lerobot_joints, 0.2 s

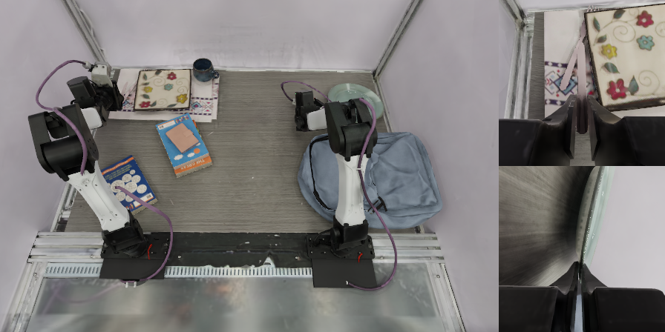R joints 11 130 73 15 56 -57, 489 -369 34, 57 -73 -38, 29 -25 92, 4. L joints 22 113 65 23 23 10, 514 442 89, 92 -5 -40, -6 -100 0, 12. Camera -184 -14 863, 47 -2 -88, 0 -100 2
{"right_j1.pos": 11.4, "right_j2.pos": 129.8, "right_j3.pos": 72.5, "right_j4.pos": 15.1, "right_j5.pos": 55.7, "right_j6.pos": -57.3, "right_grip.pos": 5, "left_j1.pos": 21.8, "left_j2.pos": 112.7, "left_j3.pos": 65.1, "left_j4.pos": 22.6, "left_j5.pos": 22.5, "left_j6.pos": 10.4, "left_grip.pos": 14}

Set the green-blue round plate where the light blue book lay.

{"right_j1.pos": 12.3, "right_j2.pos": 127.6, "right_j3.pos": 71.3, "right_j4.pos": 22.7, "right_j5.pos": 60.5, "right_j6.pos": -61.5, "right_grip.pos": 0, "left_j1.pos": 21.8, "left_j2.pos": 112.7, "left_j3.pos": 65.1, "left_j4.pos": 22.6, "left_j5.pos": 22.5, "left_j6.pos": 10.4, "left_grip.pos": 0}
